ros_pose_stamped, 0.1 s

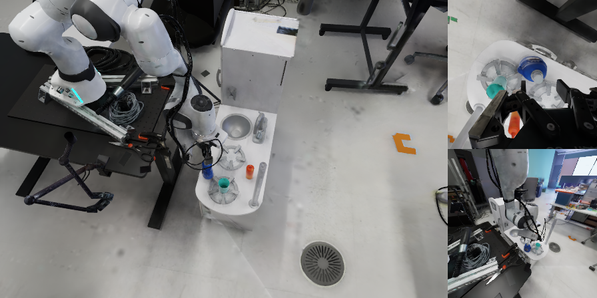R 521 -80 159, 0 0 -100, -49 87 0, 54. Camera 760 -675 1266, -14 50 -85, 96 27 0
pose: {position: {x: 0.5206, y: -0.0800, z: 0.1595}, orientation: {x: 0.255, y: -0.967, z: 0.000, w: 0.002}}
gripper: {position: 0.0540}

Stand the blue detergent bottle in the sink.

pose: {position: {x: 0.5225, y: -0.0802, z: 0.1502}, orientation: {x: 0.254, y: -0.967, z: -0.001, w: 0.002}}
gripper: {position: 0.0543}
